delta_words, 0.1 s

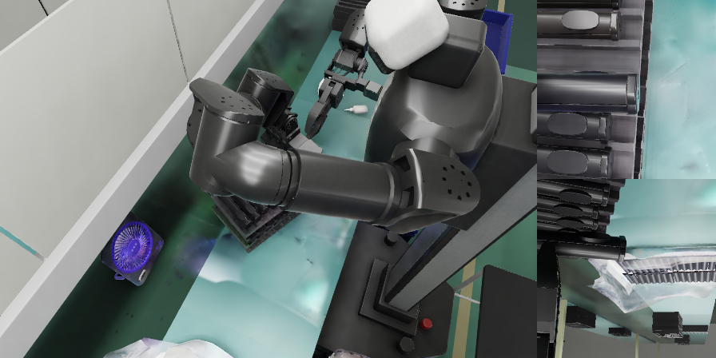R 107 767 675, -50 33 -80, -17 -94 -28, 40. L 39 813 600, 12 98 14, -74 18 -65, 25. Camera 1024, -1 83 56, 100 1 0

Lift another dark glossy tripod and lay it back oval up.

R left 2 near 1 tipaway 0 open 1 L right 1 up 4 away 4 tipaway 7 ccw 2 tipright 7 close 13
